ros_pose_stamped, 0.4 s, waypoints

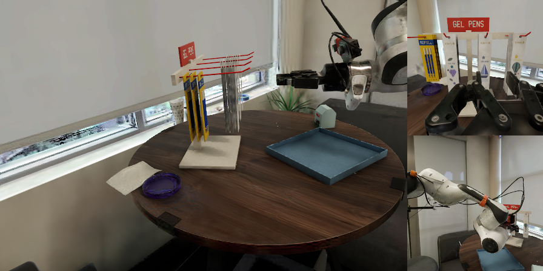R 692 -58 210, 85 53 1, 53 -85 -1, 47. Camera 302 626 386, 67 -63 -39, -71 -70 -9
pose: {position: {x: 0.6924, y: -0.0584, z: 0.2101}, orientation: {x: -0.678, y: -0.191, z: -0.681, w: 0.202}}
gripper: {position: 0.0472}

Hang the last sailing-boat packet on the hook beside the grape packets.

pose: {position: {x: 0.6863, y: -0.0609, z: 0.2092}, orientation: {x: -0.678, y: -0.201, z: -0.677, w: 0.205}}
gripper: {position: 0.0469}
